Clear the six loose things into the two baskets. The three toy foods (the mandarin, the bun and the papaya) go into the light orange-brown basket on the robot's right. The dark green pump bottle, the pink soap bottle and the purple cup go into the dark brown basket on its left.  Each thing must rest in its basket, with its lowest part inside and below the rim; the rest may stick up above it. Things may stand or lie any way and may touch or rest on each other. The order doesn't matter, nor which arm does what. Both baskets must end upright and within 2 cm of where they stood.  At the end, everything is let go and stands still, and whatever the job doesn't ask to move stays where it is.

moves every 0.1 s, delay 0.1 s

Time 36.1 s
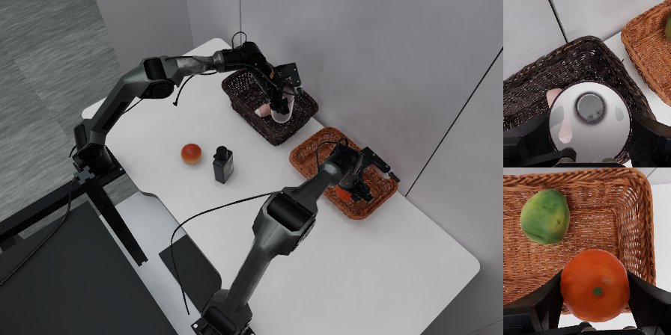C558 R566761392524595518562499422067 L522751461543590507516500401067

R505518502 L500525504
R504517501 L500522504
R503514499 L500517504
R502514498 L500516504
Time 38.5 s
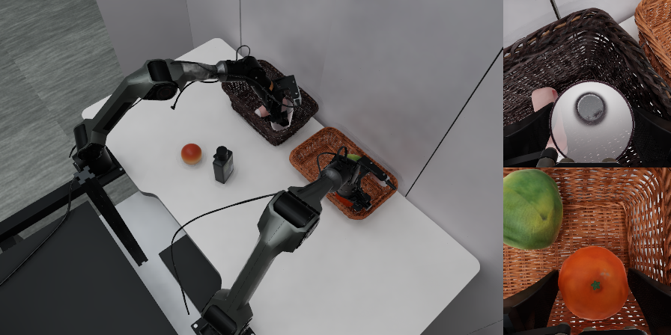C558 R567771392525595519563499422087 L522763462543590507517499401083

R499477500 L499474500
R499465501 L499460501
R495457503 L496446497501503499500
R491454505501498500500 L491438492501506499500
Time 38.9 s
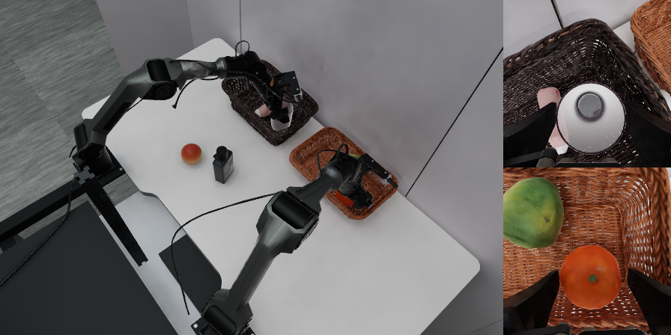C558 R568766392525595518562498422087 L522756462543590506517499401083

R489462505 L483447485501509500500
R487471506 L478457478501512500500
R489482506 L483475482500509500500
R493488504 L481488478500510500509
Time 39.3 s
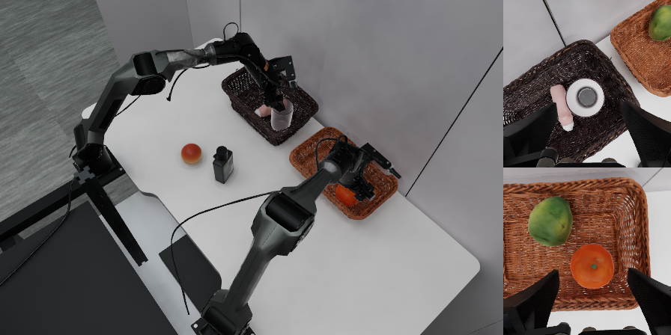C558 R566756392525595518563498422087 L518740459544589504510500400083

R496491503 L476494472499512501509
R497491503 L473497467500514500508
R497491503 L474496464500515498505
R497491503 L475497464500514498500
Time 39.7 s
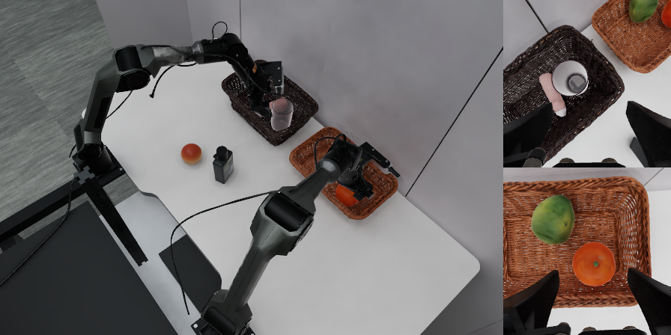C558 R565756392525595518563498422087 L508739451542591498498499400094

R497493503 L474499464500514498500
R498496503 L474500464500514498500
R499498502 L474501464500515498500
L474500465500514498500
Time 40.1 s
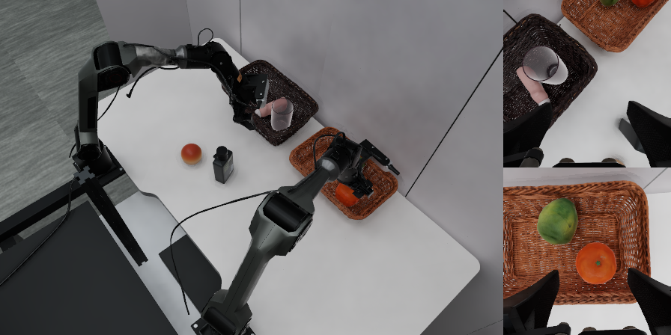C558 R564754393525595519563499422087 L498740441542590492484499401096

L473500465500514498500
L473501465500514498500
L474501466500514498500
L483499476500510498500
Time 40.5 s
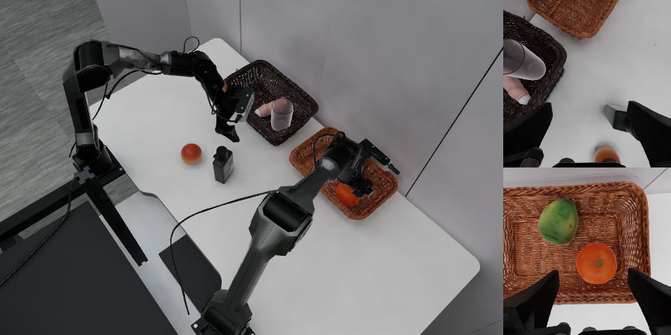C558 R564753393525595519563499422087 L489741430541590486470498405096

L487499480500507498500
L487499481500506498500
L487499481500505498500
L489499482499505499500
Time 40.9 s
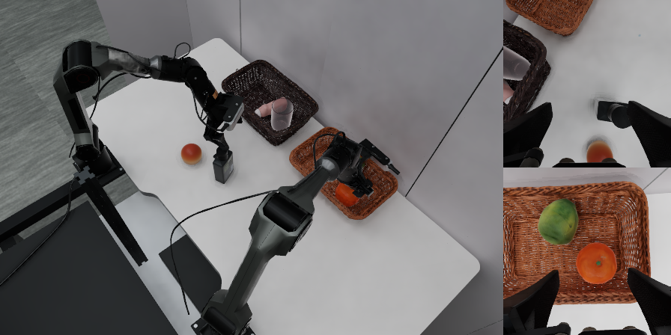C558 R564753393525595519563499422087 L483742425540590483463499407096

L490499484499504499500
L491499485499503499500
L494498488
L496498490
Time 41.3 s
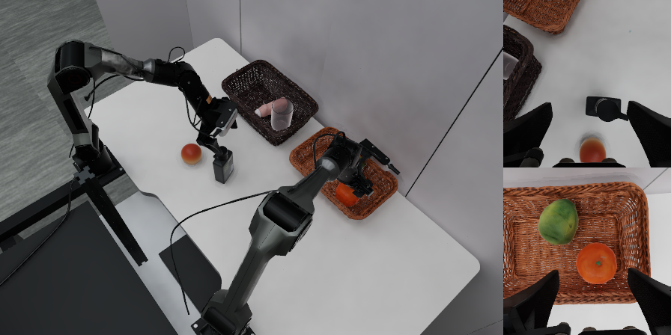C558 R564753393525595519563499422087 L479742421540590481460499408096

L496498490
L495498490
L495499490500502499500
L495499490
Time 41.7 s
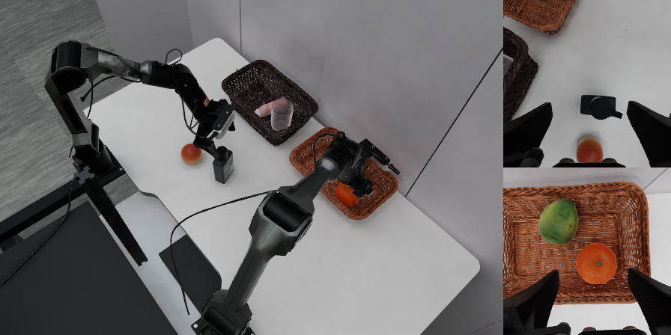C558 R564753393525595519563499422087 L478742419540590481459499409096

L496498491
L497498493
L499498495
L499498496
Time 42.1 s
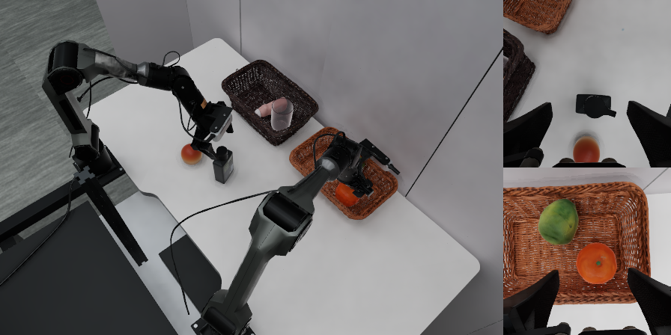C558 R564753393525595519563499422087 L477742417540589481459499409096

L499498496
L499498496
L500499497
hold
hold
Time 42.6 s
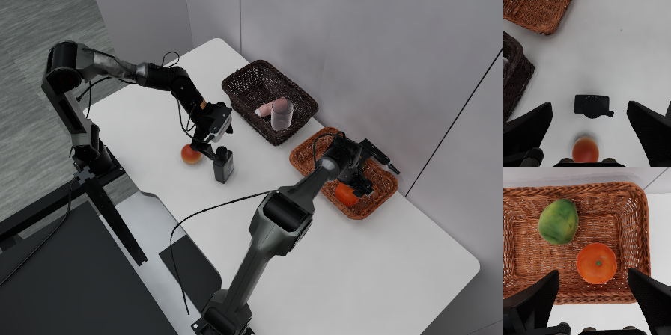C558 R564753393525595519563499422087 L476742417541589481458499409096

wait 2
L500507500500501500500
L501514499500502500500
L502525497500505500500
L503534496499507500500
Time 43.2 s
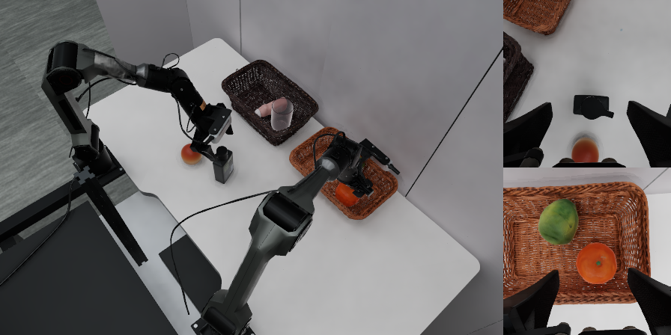C558 R564753393525595519563499422087 L476744416541589480458500409096

L503536497499506501500
L502533499500504501500
L501527502
L501523503
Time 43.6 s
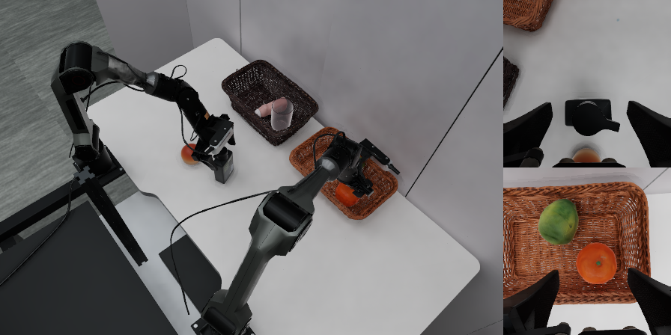C558 R564753393525595519563499422087 L477754415540589477452499413096

L500519502
L500516502
L500512502
L499508502
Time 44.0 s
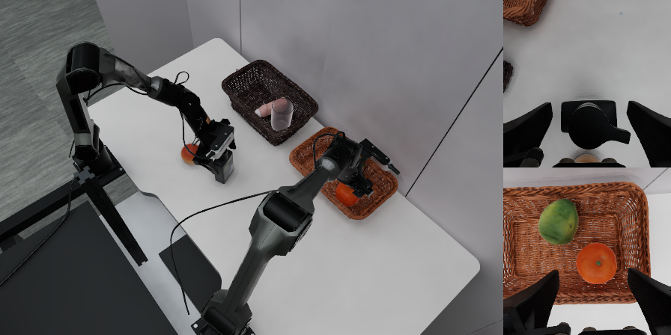C558 R564753393525595519563499422087 L477759415540589477452499412096

L499506502
L499506502
L499506502
L499506502
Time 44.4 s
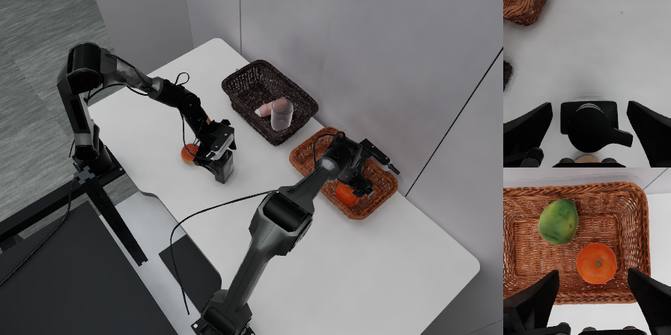C558 R564753393525595519563499422087 L477759415540589477452500413096

L499504502499500501460
L499502501499500500460
L499496501500500500460
L499490500500500500460
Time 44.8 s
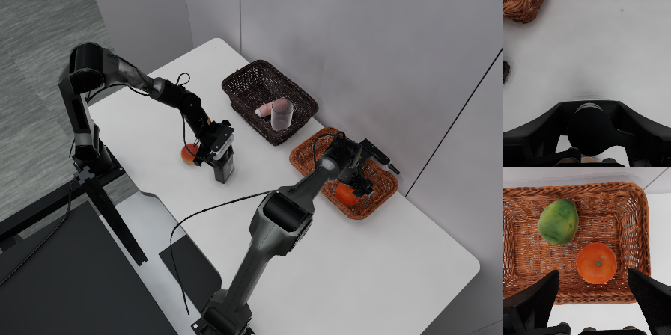C558 R564753393525595519563499422087 L477760415540589477451499413062

L499481500500500500460
L500472500500500500460
L502463500
L504459501
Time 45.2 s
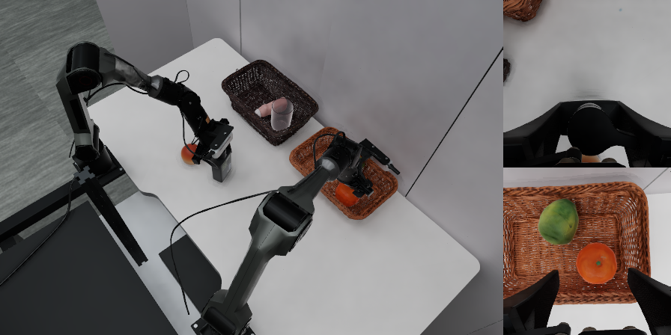C558 R564753393525595519563499422087 L476757415537590477452497412062

L504464501
L504469501
L504478502
L503484502
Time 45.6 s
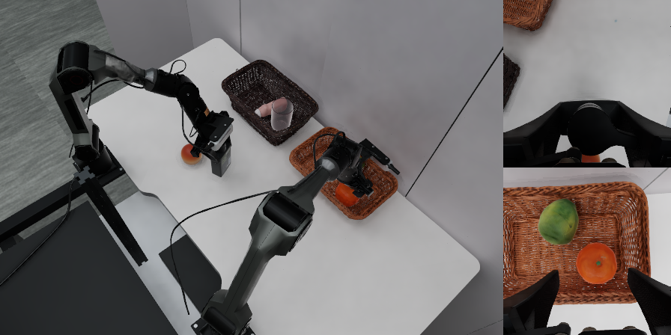C558 R564753393525595519563499422087 L476749415537590476452497412062

L503487501501500497490
L504488501501500497490
L504488501501500497490
L504488501501500497490
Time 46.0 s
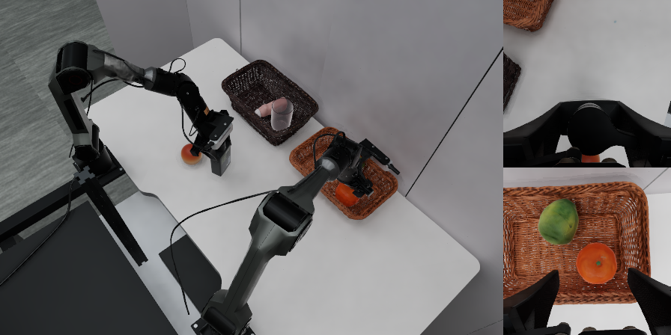C558 R564753393525595519563499422087 L476749415537590476452497412062

L504490501
L502494501
L501497500
hold
